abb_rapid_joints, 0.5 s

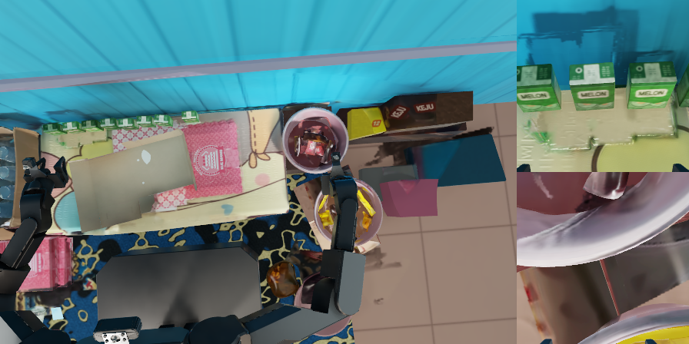R joints -23 62 24 -62 -64 16 65, 410 -583 88, 25 1 -97, 2 -100 -1, 38. L joints 33 -50 -43 102 54 35 -40, 534 324 201, 82 0 -57, -1 -100 -1, 59. Camera 342 -328 1377, 9 0 -100, -8 -100 -1
T_ROB_R: MoveAbsJ [-23.0,62.3,24.1,-61.6,-63.9,15.9,64.9], vmax, fine, tool0;
T_ROB_R: g_MoveTo 37.7;
T_ROB_L: MoveAbsJ [33.2,-50.0,-43.1,101.6,54.4,35.2,-40.1], vmax, fine, tool0;
T_ROB_L: g_MoveTo 59.1;

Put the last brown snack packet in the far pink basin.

T_ROB_R: MoveAbsJ [-12.4,72.1,23.8,-66.0,-68.9,26.5,65.5], vmax, fine, tool0;
T_ROB_R: g_MoveTo 38.5;
T_ROB_L: g_MoveTo 59.9;
